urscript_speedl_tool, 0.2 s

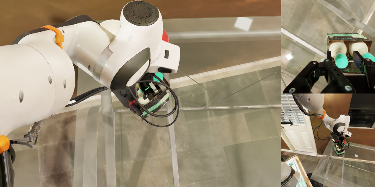R 0 913 437, -1 100 0, -60 0 80, 48. Camera 1076, 0 91 42, 100 0 0

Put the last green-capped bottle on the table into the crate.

speedl(in_tool([0.001, -0.002, -0.165, 0.00, 0.00, 0.00]), a=5)
rq_move(114)
